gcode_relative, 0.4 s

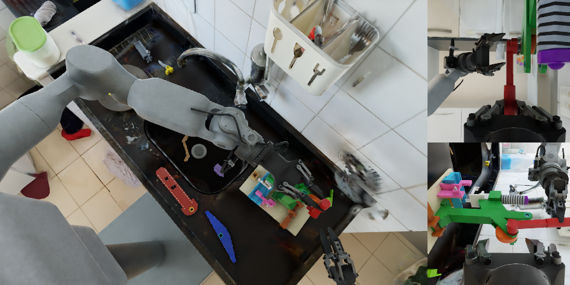R 513 -352 369, 52 85 -10, 0 11 99, 67. L 522 -280 475, 10 -99 -11, 100 10 0, 20. Camera 293 -157 1080, 23 25 -94, 73 -68 0

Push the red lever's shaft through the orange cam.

T1 G91 G1 X0.0 Y-0.2 Z0.0 A-0.1 B0.1 C0.2 S68.1
T2 G91 G1 X0.6 Y-9.0 Z1.4 A5.0 B0.3 C-0.1 S0.0
